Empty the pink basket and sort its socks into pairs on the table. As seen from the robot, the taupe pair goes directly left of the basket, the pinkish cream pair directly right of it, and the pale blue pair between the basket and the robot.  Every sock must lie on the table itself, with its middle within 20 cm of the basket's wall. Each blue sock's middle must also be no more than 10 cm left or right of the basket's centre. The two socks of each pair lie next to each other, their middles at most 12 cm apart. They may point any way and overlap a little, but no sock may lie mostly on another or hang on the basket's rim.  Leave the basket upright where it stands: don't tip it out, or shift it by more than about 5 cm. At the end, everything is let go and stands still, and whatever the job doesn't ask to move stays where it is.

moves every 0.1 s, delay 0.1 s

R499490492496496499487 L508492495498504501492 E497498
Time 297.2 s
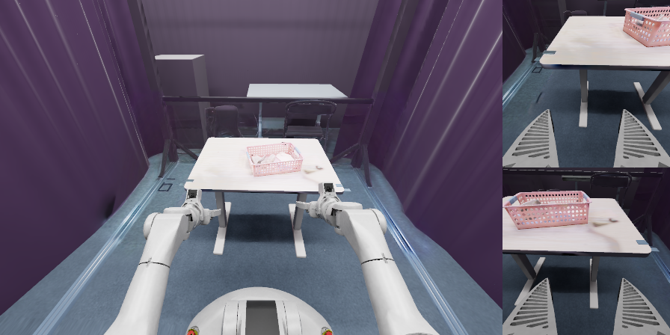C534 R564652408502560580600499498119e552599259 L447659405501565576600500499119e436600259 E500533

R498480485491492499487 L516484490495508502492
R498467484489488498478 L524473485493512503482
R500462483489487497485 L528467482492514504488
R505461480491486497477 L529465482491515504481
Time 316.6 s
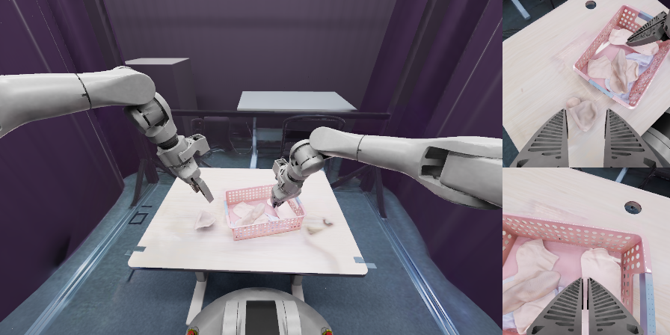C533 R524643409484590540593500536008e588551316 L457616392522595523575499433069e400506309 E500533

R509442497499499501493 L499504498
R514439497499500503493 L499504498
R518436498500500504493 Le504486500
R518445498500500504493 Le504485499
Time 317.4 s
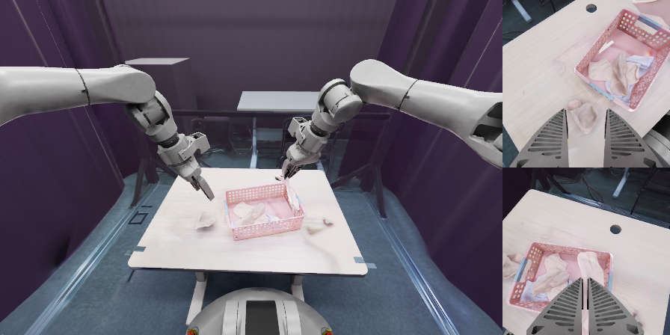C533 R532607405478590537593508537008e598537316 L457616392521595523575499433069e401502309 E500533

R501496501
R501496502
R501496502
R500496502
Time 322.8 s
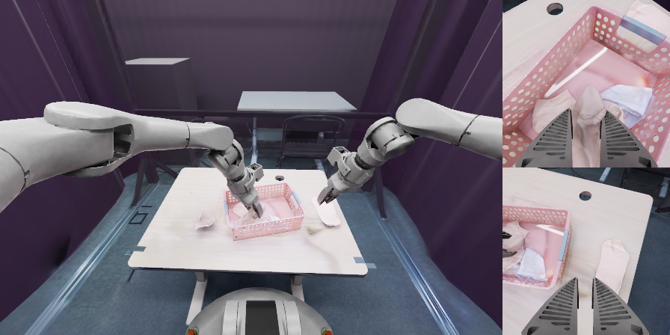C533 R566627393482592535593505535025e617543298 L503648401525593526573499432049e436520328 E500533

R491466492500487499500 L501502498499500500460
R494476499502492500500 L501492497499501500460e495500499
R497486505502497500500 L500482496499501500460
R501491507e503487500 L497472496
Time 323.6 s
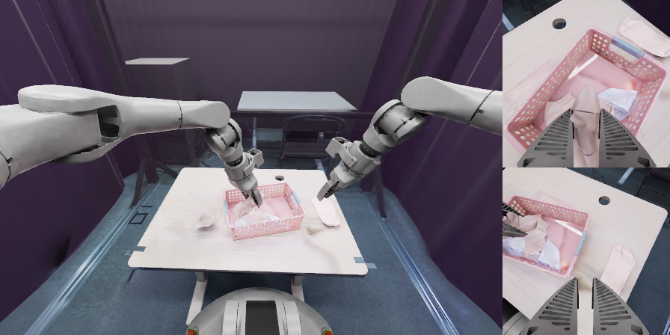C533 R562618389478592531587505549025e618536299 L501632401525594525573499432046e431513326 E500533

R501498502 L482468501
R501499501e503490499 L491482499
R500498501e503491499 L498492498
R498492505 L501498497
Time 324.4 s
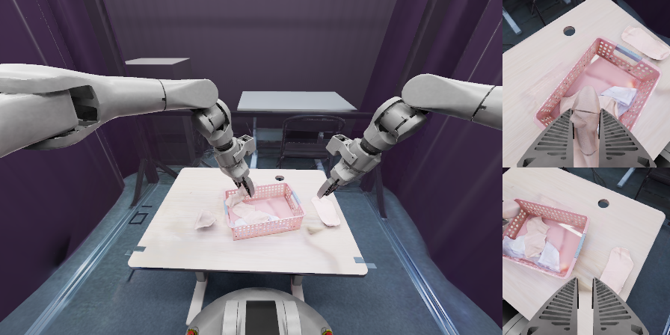C533 R563617390478592531587505549025e618534299 L495622402525594525573499432046e426507324 E500533

L501499498
L501500499
hold
hold
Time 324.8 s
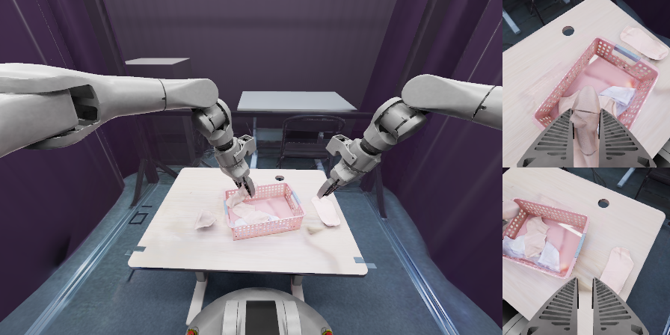C533 R563617390478592531587505549025e618533299 L495621401525594525573499432046e425507324 E500533

R488501502501502500500 L487501500501497500490
R476502505502505500500 L474501501501494500490
R467504505502505500500 L456502504502491499490
R464508504501505500500 L447502505502489499490
R462511503501506499500 L440503504502488499490
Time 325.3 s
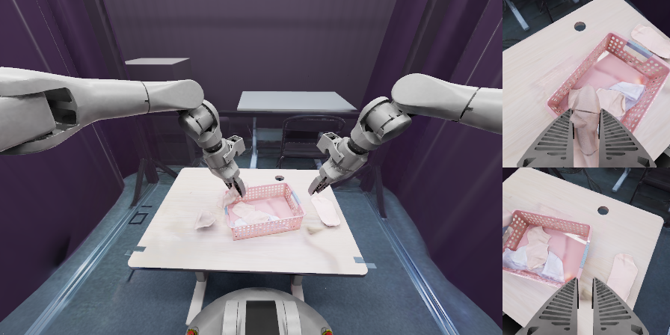C533 R554615394480591536590503543025e616534302 L483622401523593528578499438046e417507321 E500533

R461511503501506499500 L440503504502488499490
R460510502501505500500 L439504504502487499490
R461510502502506500500 L440504503502487499490
R462511501501506500500 L441507503502488499490
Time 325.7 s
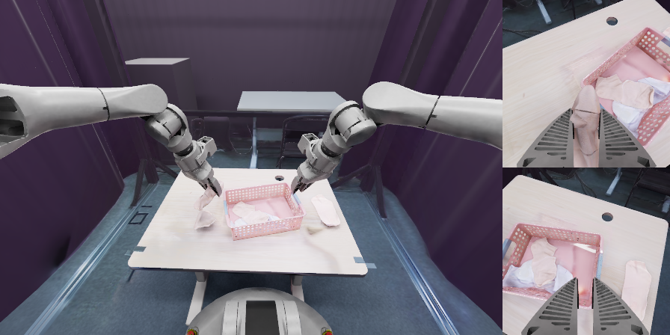C533 R539617397484590541594501534025e609536308 L460622403519592534587499452046e404509313 E500533

R460511501501505500500 L441509503502488499490
R461511502501506500500 L453525503502491499490e483518485
R461511501501506500500e475498517 L466540502501493500490e490525492
R463513501501505500500e474495516 L482553497499496500490
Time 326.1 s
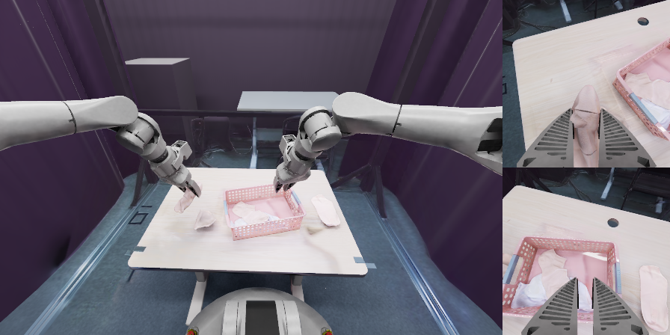C533 R525620399488589544597500526025e601539314 L441628405516591539593499464046e396513306 E500533

R464501510503505500500 L493555497
R468505507502504500500 L499543499
R471512501 L500531499
R476520496e480496509 L500521501
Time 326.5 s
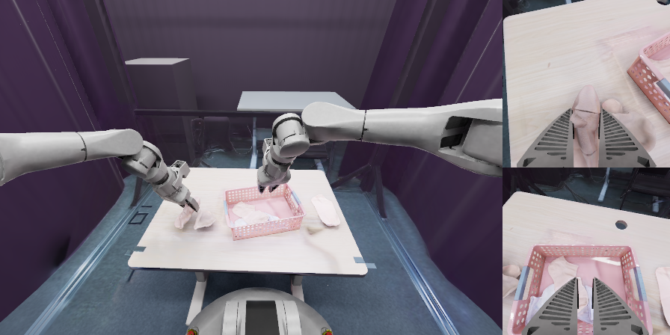C533 R512621402490587548598500520025e591539319 L438646404515591538594499466046e397521308 E500533

R480522496e482493508 L499517501
R486503504 L499510501501500500517
R494498503 L499504501501500500517
L499501501501500501516
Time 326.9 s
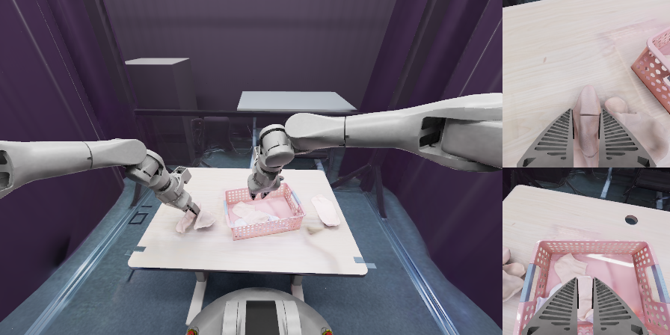C533 R506627401490588547598500520025e586538321 L438651404515591538594498466052e398524309 E500533

Re498490502
Re498490502 L498500501
R497495503
R498499500
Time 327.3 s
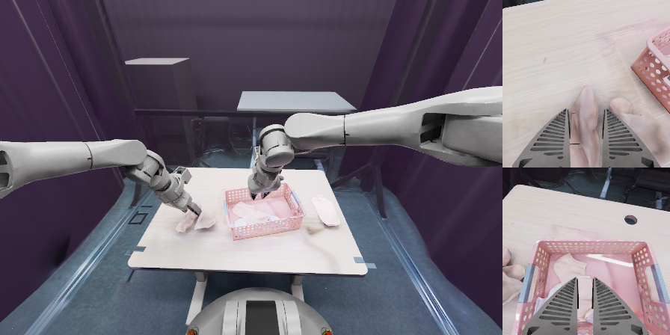C533 R506627401491588547598500520025e586536322 L438651404515591539594499466061e398524309 E500533

R501502499
R501502499
R501502499
hold
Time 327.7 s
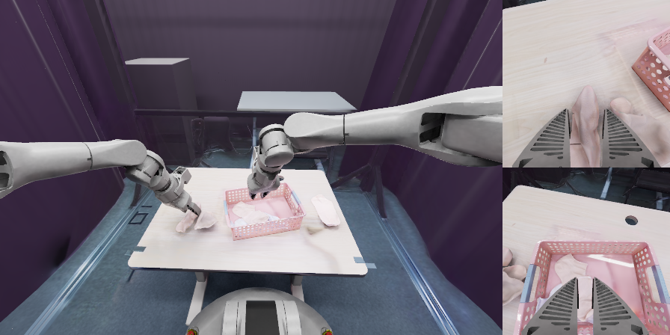C533 R505627401491588547598500520025e586536322 L438651404515591539594499466061e398524309 E500533

hold
hold
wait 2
R498512507 L498487494
R495525514 L496474489
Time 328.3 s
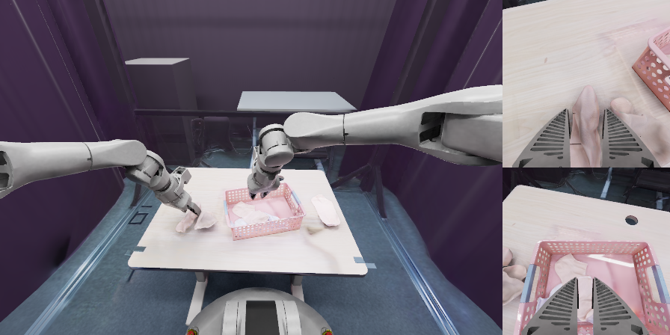C533 R505627402490588547598500520025e584536322 L437651404514591539594500466061e398523308 E500533

R493538517 L499464486499504500500
R492547515e471518502 L503460485500508501500
R493547513499499499500e471519500 L509464489500514502493
R492542514 L513471492500517503493
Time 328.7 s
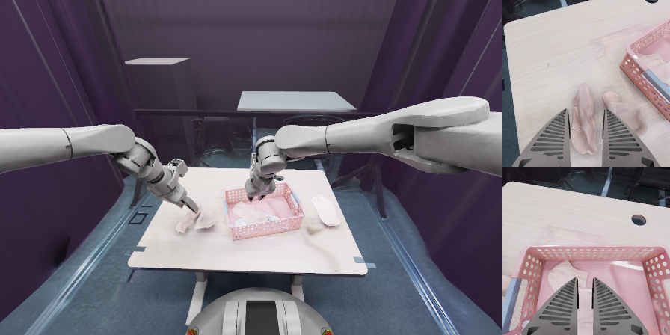C533 R503640411490587548598500519025e576540323 L438638399516591538591501458060e393517303 E500533

R494536507 L516477494500518503491
R497530502 L519480494500519503500
R498522499 L519481494500519503493
R499519497 L519481494500519503495
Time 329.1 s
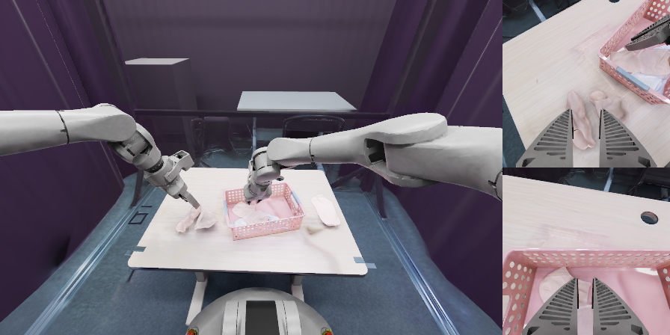C533 R501649417490587549598500519025e568546323 L444630397521592534577506437048e393512303 E500533

R499514495498499499474 L519481495500519503492
R500511494498499499474 L519480496500519504495
R501509494499499499492 L521479497500519503493
R501509493499499499492 L522479497501519503495e505492504
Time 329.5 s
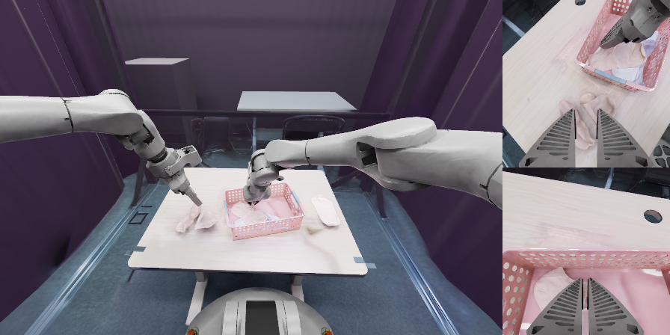C533 R501651417490587548598500520008e565547323 L450624394524593527557509418037e395508304 E500533

R501496493499499500492 L521479497501519503492e505493503
R501483494 L520483493500518503495
R501461499 L513489496500511501500
R501445503 L507493500500504500500
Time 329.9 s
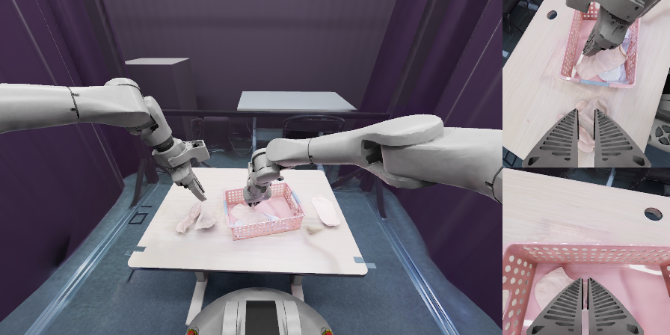C533 R501649415490588547598500521008e568545323 L457618393525594522535512407028e397504306 E500533

R505438502500500501492e518474505 L502498500
R508437501499499502492e520474503
R515439498497498503492
R518437497497498503492
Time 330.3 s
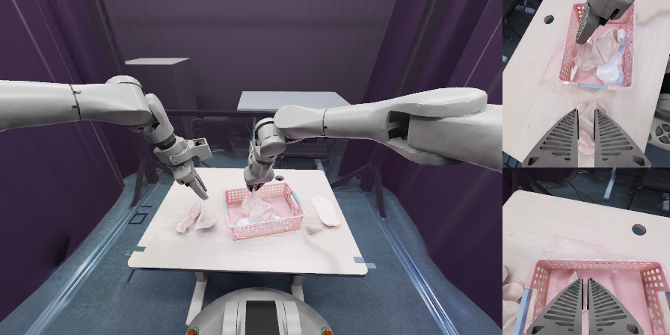C533 R502627413487589544598503522008e575535325 L458617393526594522533512406028e398504306 E500533

R518443499498499503492
R515451499498499503492
R509472501
R504487503
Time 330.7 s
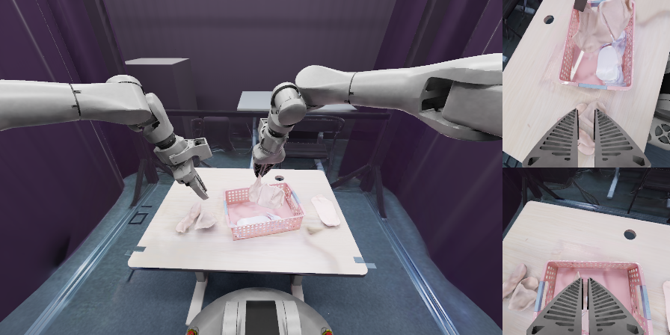C533 R507608412483590540597508523008e582526325 L458616393526594521533512406028e398504306 E500533

R501495501
R501495501
R500495501
R500497501
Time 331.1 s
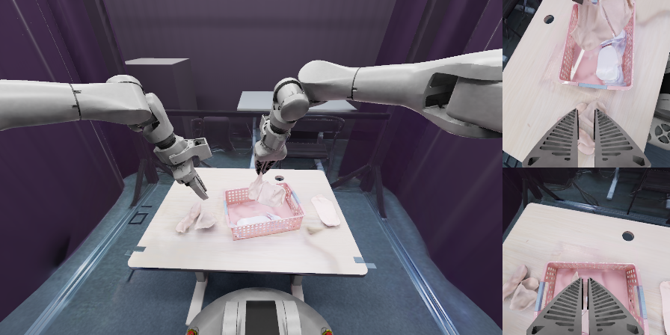C533 R508607412483590540597508523008e582524324 L458616393526594521533512406028e398504306 E500533

R500498500
hold
hold
hold
R513500501500503500493 L513501501501501501500
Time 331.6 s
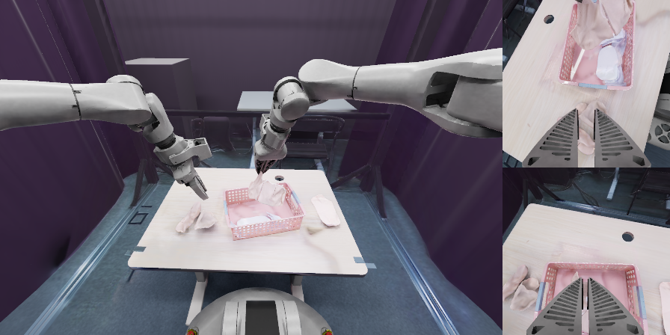C533 R508606412483590540597508523008e583524324 L458616393526594521533512406028e398504307 E500533

R526501503501507500492 L526503501502503503500
R544501507502512499492 L538505500502505505500
R555503507501515499493 L542506499502505505500
R560506506501517499493e531494486 L543506499502505505500
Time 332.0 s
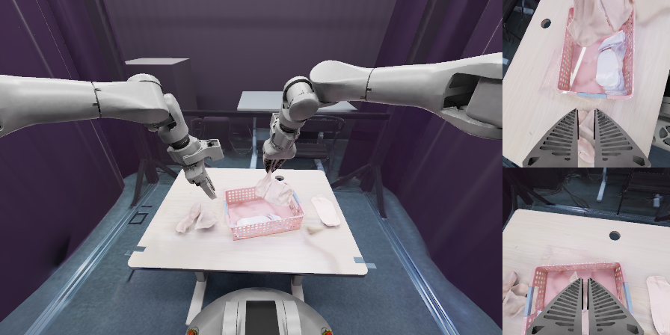C533 R520606414488589544599507513008e590524322 L467617394522595524529517406028e404504312 E500533

R561506506501517499492e529492486 L542507498501506505500
R559499509502517499493 L542507500502506506500
R560500509502517499492 L542506501502505506500
R560506506501516499492 L542508499502504505500
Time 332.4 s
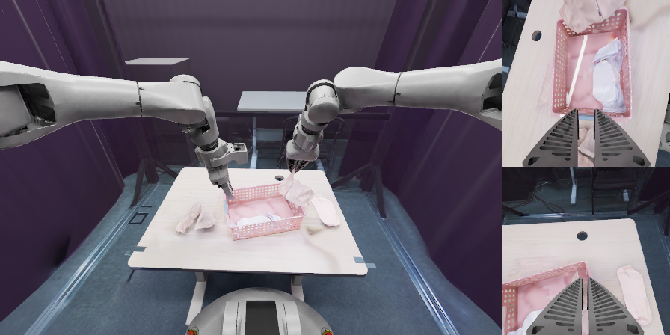C533 R543607416500589546599506490008e600523317 L483619395516595525521522405028e416504320 E500533

R560509506501516500492e519496487 L540509499502504504500
R549526504501513500492e513501490 L535513497501504503500
R536533507502510500493 L531514498500503502500
R520547503501506499492 L526516499
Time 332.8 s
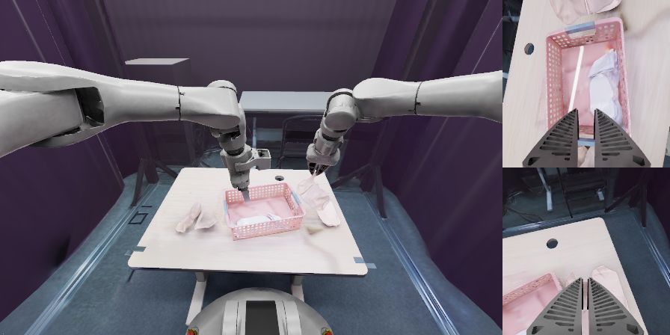C533 R564613418509588547595506471008e606524313 L497623395512596527515525404028e429507325 E500533

R510562496 L524516500
R506562497 L514511500
R509558500 L505504500e508495501
R510551501 Le505491499
